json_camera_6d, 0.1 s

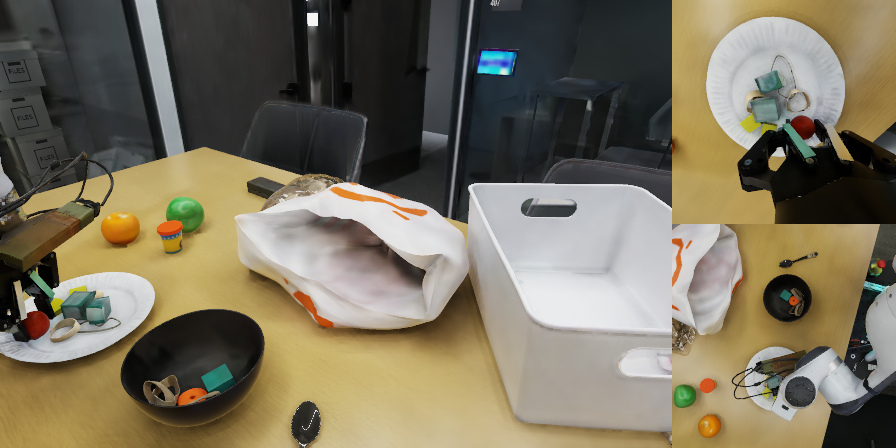R -461 152 655, 1 87 49, -17 48 -86, 42. Camera 447, -3 -89 -45
{"arm": {"position": [-0.461, 0.152, 0.655], "rotation": [0.985, 0.071, -0.155, -0.169, 0.484, -0.858], "gripper": 0.042}}

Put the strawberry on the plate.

{"arm": {"position": [-0.464, 0.151, 0.657], "rotation": [0.987, 0.070, -0.144, -0.159, 0.484, -0.861], "gripper": 0.002}}
